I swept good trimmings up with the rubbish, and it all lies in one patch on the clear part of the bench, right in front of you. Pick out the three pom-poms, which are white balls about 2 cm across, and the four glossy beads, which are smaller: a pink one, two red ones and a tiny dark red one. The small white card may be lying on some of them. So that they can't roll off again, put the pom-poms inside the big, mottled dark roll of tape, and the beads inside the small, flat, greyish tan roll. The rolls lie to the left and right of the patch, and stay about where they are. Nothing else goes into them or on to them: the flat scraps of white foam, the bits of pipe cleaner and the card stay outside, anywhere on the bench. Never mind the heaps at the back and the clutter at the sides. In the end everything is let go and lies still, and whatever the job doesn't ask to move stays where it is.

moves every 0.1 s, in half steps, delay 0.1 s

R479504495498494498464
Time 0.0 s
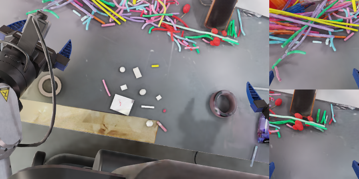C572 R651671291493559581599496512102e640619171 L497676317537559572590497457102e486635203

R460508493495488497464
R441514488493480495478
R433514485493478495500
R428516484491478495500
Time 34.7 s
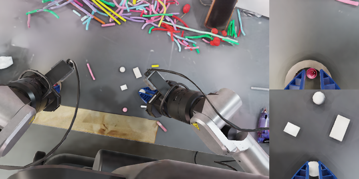C572 R569710286465588532566500575011e634634215 L501708289533588534571500430018e450615215

R520452486 L481452485
R523442482 L478442479
R514462489 L485464486
R504488497 L493490495
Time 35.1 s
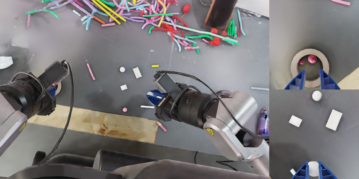C572 R573702283465588532566500575011e638632212 L498700286533588534571501430018e446608212

hold
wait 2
R511490496 L517492495500504500505
R525480492500504500500 L535486490500508500505
R541480491500508500500 L555488489500512498500
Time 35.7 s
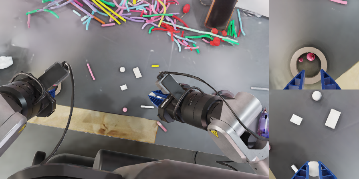C572 R574700282465588532567500574011e640631211 L499698285533588533570501428021e446608212

R549484490500510500500 L565490489500514498500
R557488490500510498500 L571492488500516500500
R555490489500508500500 L573494489500516500500
R555490491500508500500 L573494489502514498500
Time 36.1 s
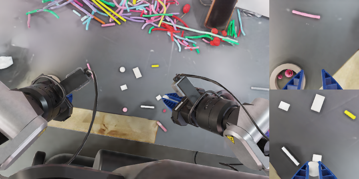C572 R584697280467588534571500570011e646628206 L512697282536589529562500422023e449612213

R558492492500508500500 L572494492502514498500
R558492494502510500500 L571496490500514498500
R559496492502510498500 L572496492500514498500
R555496491500508500500 L571496490500514500500e541542513
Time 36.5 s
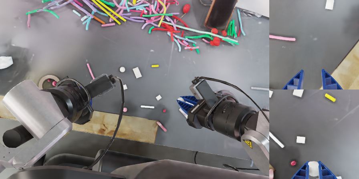C572 R596695278469588536576500565011e653624200 L525696280539589525554500416023e454620216

R556496493500508500500 L572496492502514500500e543542513
R560498494500510500500 L574496491502514498500
R558498492500508500500 L571500490500516498500
R559500492500508498500 L569502490500516500500
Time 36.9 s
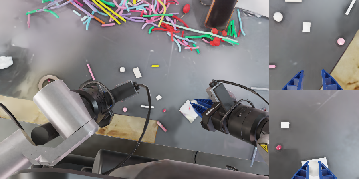C572 R607694277471588538579500561011e658618195 L540696277542588521545500411023e462627220

R559500492500510498500 L570502492502514500500
R560502494500510498500 L572502492500514500500
R560502494500508500500 L569502490500514500500
R562502493500508500500 L570502492502514498500
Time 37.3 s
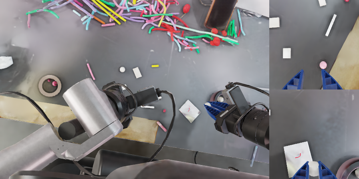C572 R618694275473588539583500556011e662612191 L554697275544588517536500407023e471633225

R564504493500510498500 L569504490500516500500
R560506494500510498500 L567506490500516500500
R560506494500508498500 L570506492502514500500
R538504496 L540506495500508500500
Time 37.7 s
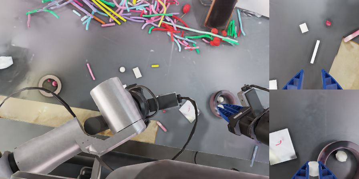C572 R630695274476588541586500550011e665607188 L567698273545588512526500403023e480637231

R532506499500506498500 L536504496500508500500e520504531
R533506501 L540508497500508500500e523502537
R538508499500506500500 L544506497500510500500
R524504500 L526502498
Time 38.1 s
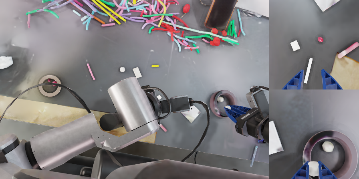C572 R637696274478588542588500547011e667604187 L575699272546588509520500402023e485638236

R516506499 L520506497500504500500
R514508502500502500500 L520510497500506500500e506498525
R515510504 L520508499e505496530
R511508506 L514506502
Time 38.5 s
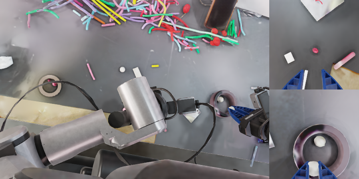C572 R640698274479588542589500545011e667604187 L580701272546588508517500401023e488639239

R507506505502502500500e493508497 L510508498500504500500
R507504503e493508495 L512504500
R506506501 L512504500
R508506501498502500500 L514504498500504500500e504496522
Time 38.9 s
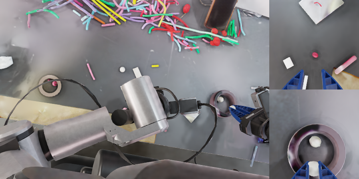C572 R642699274479588542589499545011e667605187 L582702272546588507515500401023e489638242

R507504503 L512504498e500494526
R503502504 L505504503
L502502500
hold
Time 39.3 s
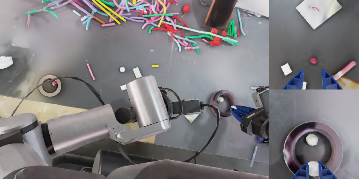C572 R643699274480588542590500544011e666605188 L584703272547588506513500401023e490638245

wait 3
R494522511 L509516503
R489544520502502500500 L519534503
R487546520 L521536503
R489538518 L518530501
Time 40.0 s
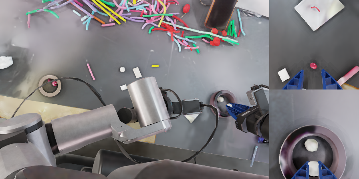C572 R642705277480588543590499543011e664609190 L586707272546588506513500401023e492638245

R494524515 L513520502
R496516511 L508512501e503496518
R499508504 L504504501e499494518
hold
